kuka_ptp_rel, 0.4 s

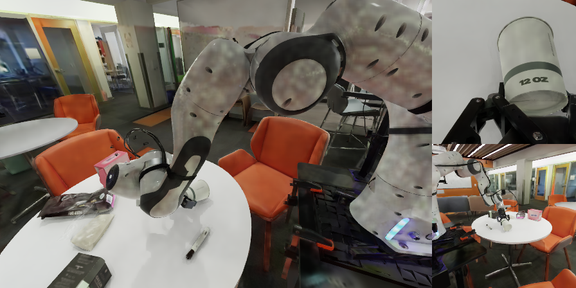R joints 19 65 -8 -78 -27 115 -37, 605 14 46, -23 -61 -76, -93 36 -1, 67. Camera 294 451 587, 33 -81 -48, -93 -36 -4

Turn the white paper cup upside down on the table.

PTP_REL {A1 -2.66, A2 -4.52, A3 0.74, A4 -6.85, A5 -0.04, A6 6.47, A7 -0.94}
GRIP(67.5)
